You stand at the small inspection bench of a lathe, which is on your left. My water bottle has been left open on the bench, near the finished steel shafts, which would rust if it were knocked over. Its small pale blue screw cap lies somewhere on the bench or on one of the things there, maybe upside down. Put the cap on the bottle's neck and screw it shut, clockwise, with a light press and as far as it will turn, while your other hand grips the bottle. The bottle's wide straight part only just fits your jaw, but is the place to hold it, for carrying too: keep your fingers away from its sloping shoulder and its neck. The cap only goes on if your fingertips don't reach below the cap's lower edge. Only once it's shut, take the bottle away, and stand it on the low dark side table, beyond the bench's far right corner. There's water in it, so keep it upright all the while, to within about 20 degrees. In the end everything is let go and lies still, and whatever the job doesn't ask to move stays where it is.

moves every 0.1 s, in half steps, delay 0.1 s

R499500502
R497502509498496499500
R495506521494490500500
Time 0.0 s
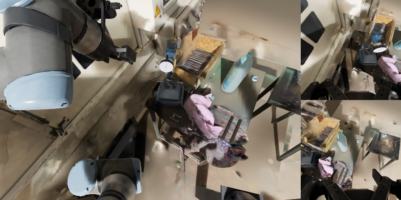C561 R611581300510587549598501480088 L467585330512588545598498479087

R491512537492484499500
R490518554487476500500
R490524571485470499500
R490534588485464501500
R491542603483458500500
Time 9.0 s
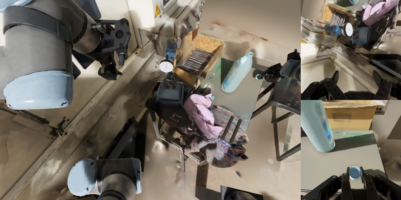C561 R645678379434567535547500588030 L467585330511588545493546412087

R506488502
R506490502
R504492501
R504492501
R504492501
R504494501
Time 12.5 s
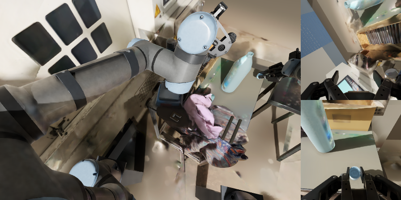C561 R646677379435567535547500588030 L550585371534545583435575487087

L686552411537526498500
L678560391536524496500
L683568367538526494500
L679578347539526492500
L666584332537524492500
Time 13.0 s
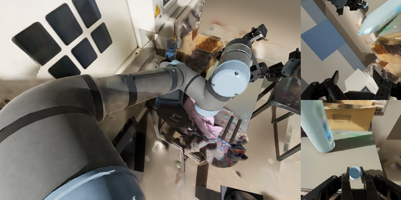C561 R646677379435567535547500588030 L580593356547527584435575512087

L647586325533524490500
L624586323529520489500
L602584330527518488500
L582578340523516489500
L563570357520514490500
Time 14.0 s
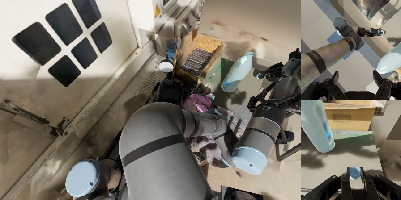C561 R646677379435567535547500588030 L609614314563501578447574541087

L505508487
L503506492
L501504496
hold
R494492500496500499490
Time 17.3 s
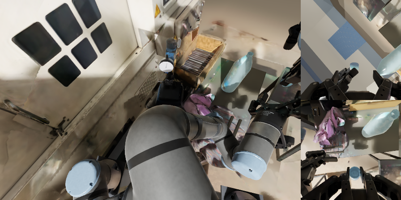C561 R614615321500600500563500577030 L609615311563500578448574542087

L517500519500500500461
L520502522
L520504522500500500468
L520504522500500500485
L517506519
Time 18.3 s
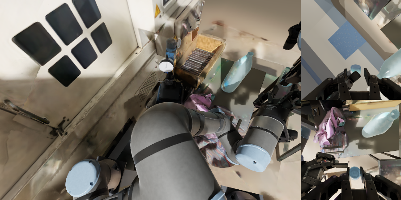C561 R614615322500600500563500577030 L614615316563500578448574542048

L511506512
L509504510
L509504510
L507504509
L508506507
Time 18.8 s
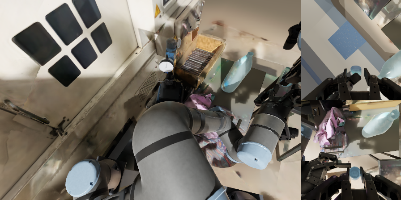C561 R614615322500600500563500577030 L615615318563500578448574542048

L508506507
L508506507
L508506507
L506506506
L506506506
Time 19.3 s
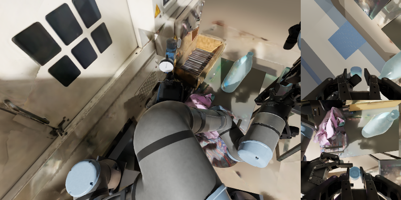C561 R614615322500600500563500577030 L616615319563500578448574542048

L506506506
L506506506
L506506506
L506506506
L505506504500500500460
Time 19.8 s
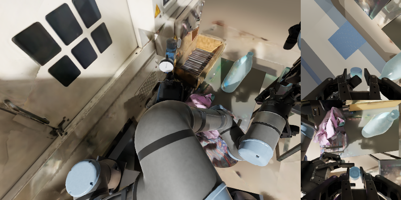C561 R614615322500600500563500577030 L616615320563500578448574542048

L503506503500500500460
L504506501500500500460
L502504501
L502504501499500502464
L503502499500500500474
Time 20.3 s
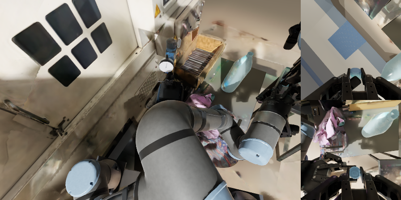C561 R614615322500600500563500577030 L617615321563500578448574542030

L501502498499500502474
L501502498499500502474
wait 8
R498500499500500500519
R498500499500500500519
R498500499500500500519
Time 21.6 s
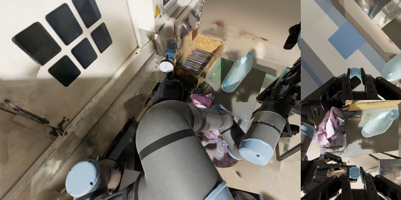C561 R614615322500600500563500577030 L617615321563500578448574542030

R498500499500500500519
R498500499500500500519
R498500499500500500505
hold
hold
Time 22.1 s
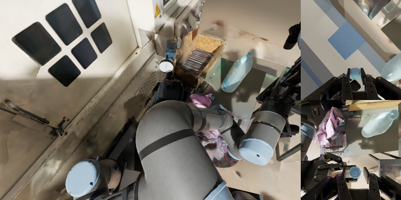C561 R614615322500600500563500577049 L617616321563500578447574542030

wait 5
R500488500
R497476501
R497464503
R496454505
R496450505
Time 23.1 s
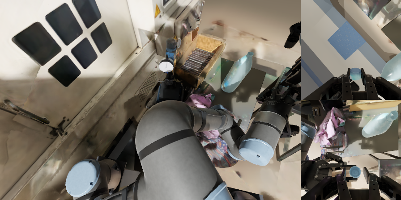C561 R613613321500600500563500577049 L617615320563500578448574542030

R496450505
R496448505
R496448505
R496458505
R499466502 L499500502472500465490
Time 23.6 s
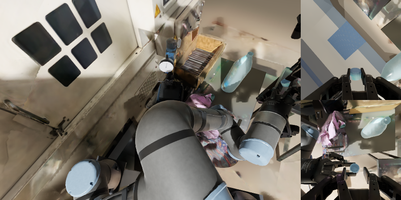C561 R613605322500600500563500577049 L617615320563500578448574542030

R504470499 L499500502444500431490
R508478496 L500500500419500399490
R510484495 L500500500401500378490
R513490492 L500500500392500367490
R513496492 L500502500387500363490
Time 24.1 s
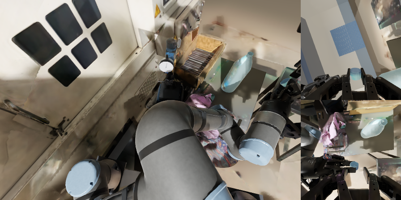C561 R613601322500600500563500577049 L617615320563500578479596516030

R514502490 L500502500386500360490
R514510490 L500502500383500357490
R512518491 L500502500397500372490
R510524495 L500502500410500390490
R508526496 L500502500426500408490
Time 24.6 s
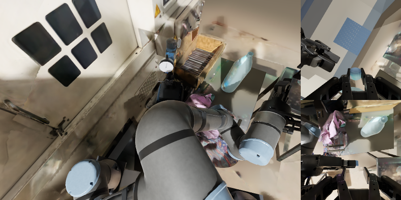C561 R615602320500600500563500577049 L617615320563500578545582464030

R505526498 L500502500439500426490
R505524498 L500504500451500440490
R504518499 L502504501463500455490
R503516499 L502504501470500464490
R502516501 L502504501475500470490
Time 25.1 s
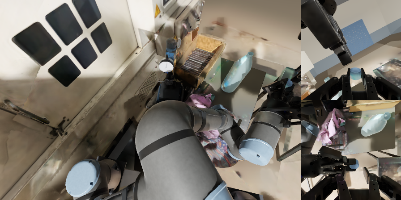C561 R616606320500600500563500577049 L617615320563500578570544443030

R502514501 L500504500478500473490
R502514501 L500506500479500476490
R502514501 L500506500482500479490
R502512501 L500506500483500481490
R502512501 L500506500485500482490
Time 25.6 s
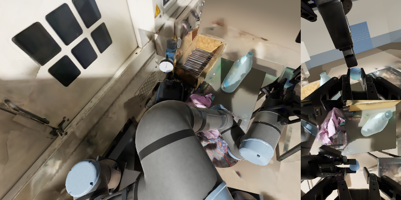C561 R616608320500600500563500577049 L617614321563500578575527439030

R502510501 L500506500486500485490
R500510500 L500506500488500485490
R500510500 L500506500488500487490
R500508500 L500504500488500487490
R500508500 L500504500488500487490
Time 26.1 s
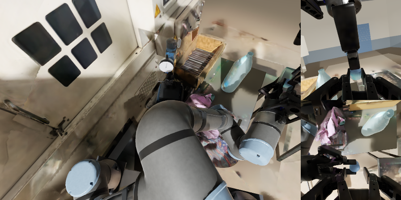C561 R616610320500600500563500577049 L617615321563500578577516438030

R502508501 L500504500489500488490
R502508501 L500504500489500488490
R502508501 L500502500489500488490
R502508501 L500502500489500488490
R500508500 L500504500489500488490
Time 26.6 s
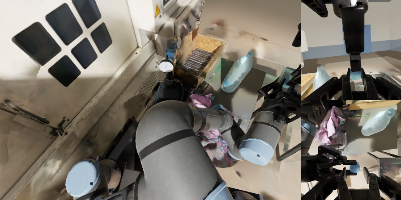C561 R616611320500600500563500577049 L617615321563500578577507437030

R500506500 L500504500491500488490
R500504500 L500504500493500491490
R500502500 L500502500496500494490
R501502503
L500504500
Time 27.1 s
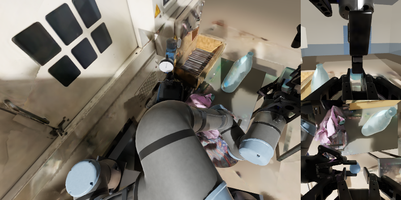C561 R616612319500600500563500577049 L617615321563500578578500437030

L500504500
L500504500
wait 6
R498502499
R498506499
R498508499
R500510500
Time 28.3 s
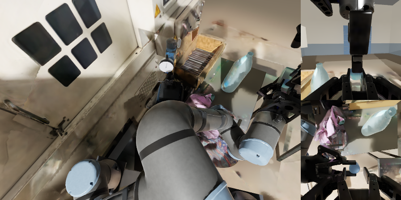C561 R616612320500600500563500577049 L617615321563500578578500437030

R500512500
R500510500
R500510500
R498510499
R498510499
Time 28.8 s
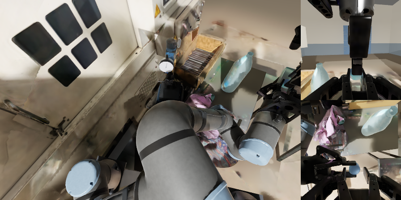C561 R616614320500600500563500577049 L617615321563500578578500437030

R498510499
R500510500
R500510500
R500510500
R500510500
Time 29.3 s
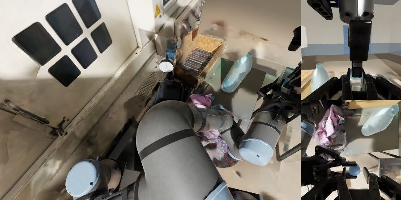C561 R616615320500600500563500577049 L617615321563500578578500437030

R500510500
R498510499
R498508499498500499460
R498506499498500499460
R500504500500500500460
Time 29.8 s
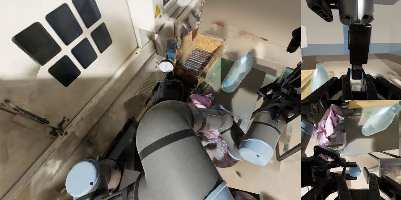C561 R616616320500600500563500577049 L617615321563500578578500437030

hold
R500502500500500500463
R500500500500500500475
R500500500500500500475
R500500500500500500475
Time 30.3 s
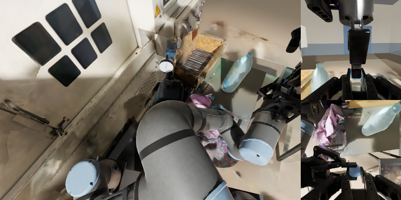C561 R616616320500600500563500577031 L617615321563500578578500437030

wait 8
L501498498500500500540
L501498498500500500540
L500498500500500500540
L500498500500500500540
L500500500500500500540
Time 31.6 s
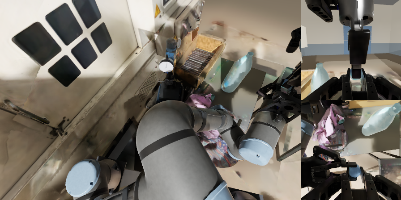C561 R616616320500600500563500577031 L617615321563500578578500437039

L502502501499500502540
L502504501499500502524
L502502501499500502517
L500502500500500500517
L500500500500500500510
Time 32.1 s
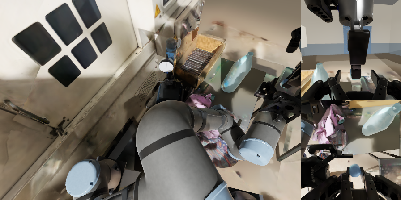C561 R616616320500600500563500577031 L617615321563500578578500437082

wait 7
R497498509 L494510506497500501500
R493494519500498500490 L487518512497500503500
R491492531 L481526519494500504500
R489488538 L477530524494500506500
R488488540500496500490 L475532527491500507500
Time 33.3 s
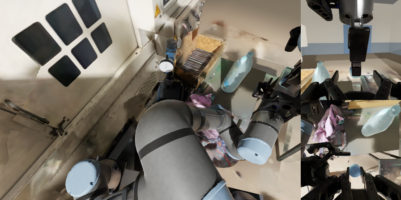C561 R616616322500600500563500578031 L616617322563501578578500437087

R487486542 L475532529491500507500
R487486542 L473532529491500507500
R490488535 L479526522494500506500
R490488535500496500490 L479528522494500506500
R489488536 L479528522494500506500
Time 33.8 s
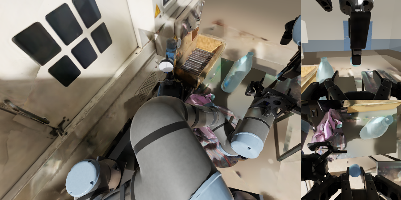C561 R614615328500600500562500579031 L612621326563507577578500437087

R489488538 L476530526492500506500
R487488542500496500490 L474532527491500507500
R487488542 L474534527491500507500
R487488544500496500490 L474534527491500507500
R487488544 L474534527491500507500
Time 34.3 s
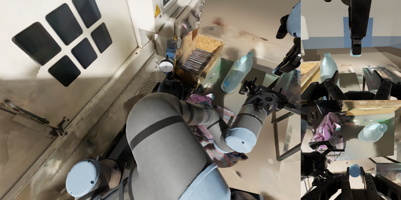C561 R612613333500600500561500580031 L609626329563512577578500437087

R488490534 L479528522492500506500
R488492534500496500490 L479526524492500506500
R487492536 L479528524492500506500
R488492540500496500490 L477528528494500506500
R487492542 L477530530494500506500
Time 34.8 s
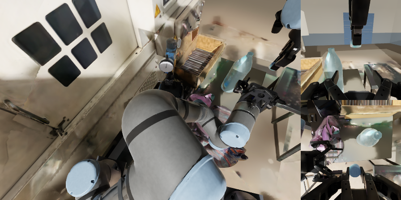C561 R610612339500600500559500581031 L605630333562517576578500437087

R487494544500494500490 L476532532491500507500
R487494544 L476532532491500507500
R487494544 L476532532491500507500
R489494536 L481526525494500506500
R489496536502496501490 L482526528494500506500
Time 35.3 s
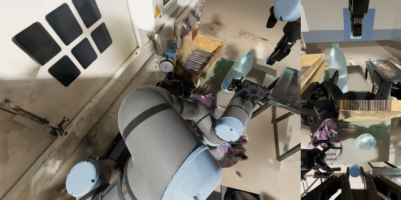C561 R609611345500600499557500582031 L602634337562522576578500437087

R489498536 L484524528494500506500
R489500538 L482526532492500506500
R487500542500496500490 L481526536492500506500
R485500543 L482528538492500506500
R485500543500496500490 L482528538492500506500
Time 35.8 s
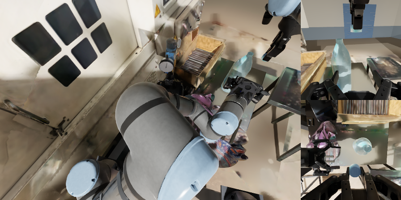C561 R607611351500600500556500583031 L599638342561527575578500437087

R485500541 L483526536492500506500
R489500536 L485522531494500506500
R490502535500496500490 L487520530494500504500
R491502531 L490518528494500504500
R492502529 L491516526496500505500
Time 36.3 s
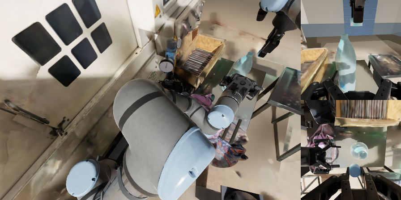C561 R605612356500600500555500584031 L597641347560531574578500437087

R491502526 L493514527
R491502525500496500490 L493514525497500503500
R492502523 L494512523
R493502521 L495514521497500503500
R493502519 L495514520
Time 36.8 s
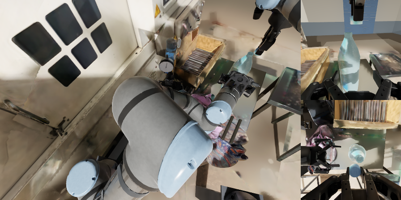C561 R604612360500600500554500584031 L596643351560533573578500437087

R493500519 L496514518497500503500
R494500517 L497514516
R495500515 L497514514497500503500
R495500513 L497512514
R496500511 L498512512
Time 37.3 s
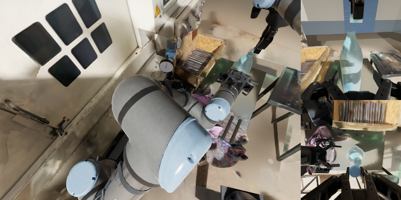C561 R603613363500600500553500585031 L595644353559534573578500437087

R496500511 L498510512
R497500509 L499510510497500503500
R497500509 L499510510
R497498509500498500490 L499510508
R497498509 L497510508
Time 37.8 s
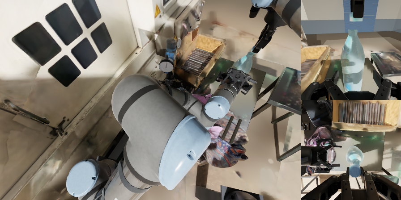C561 R603613364500600499553500585031 L595645355559536573578500437087

R497498508 L497508508
R497500508 L497508508
R497500508 L497508509
R497500508 L499510510497500501500
R497500509 L499510510
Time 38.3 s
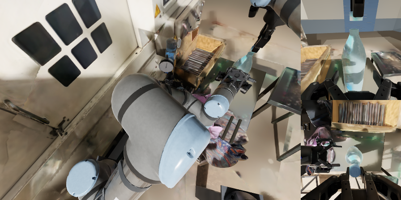C561 R603613365500600499552501585031 L595645356559536572578500437087

R497498509 L499510508
R497498508 L498508506
R498498506 L499508504
L499508502
L499506502
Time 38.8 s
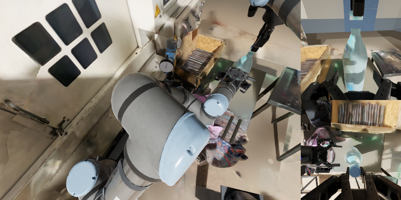C561 R602613366500600499552501585031 L595646357559537572578500437087

L500506500
hold
hold
hold
hold
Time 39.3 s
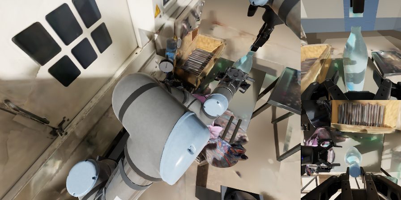C561 R602613367500600500552500585031 L595647357559537572578500437087

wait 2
R501502498 L507502509
R501506498 L516508516
R501508498 L521512524
R501510498 L525516530
R501508498 L525518532
R502508501 L525518530
R502506501 L524518530
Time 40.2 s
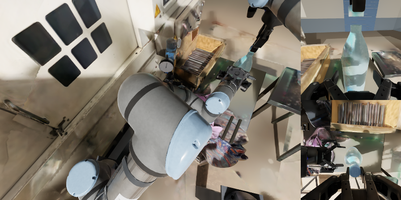C561 R602614367500600499552501585031 L598648360559537572578500437087

R502506501 L520516526
R502506501 L519514524
R503506499 L517512523
R503506499 L516512521
R503506499 L514510520
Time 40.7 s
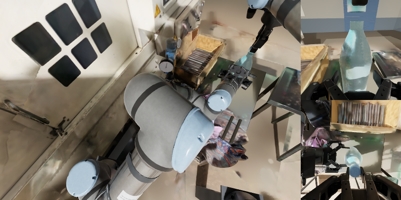C561 R602615367500600500552500585031 L601650364559537572578500437087

R501506498 L513510517
R500506500 L512508515
R500504500 L510508514
R500504500 L508508513
L509508512
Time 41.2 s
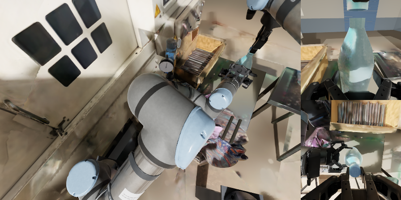C561 R602616367500600500552500585031 L603652366559537572578500437087

L507506511
R502502501 L507506509
R502502501 L506506508
L506504508
R500502500 L506504508
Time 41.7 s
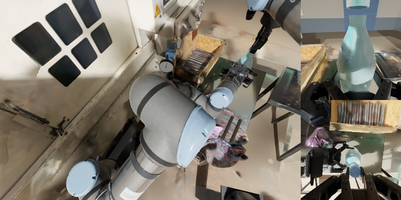C561 R602616367500600500552500585031 L604652368559537572578500437087

R500502500 L504504508
R500502500 L504504508
L504504508
R500502500 L504504508
L504504508
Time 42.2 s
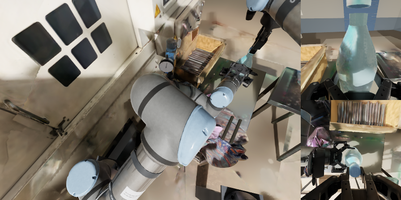C561 R602616367500600500552500585031 L605653369559537572578500437087

L506504508
R500502500 L506506508
L504504506
L502504505499500502465
L501502503499500502465
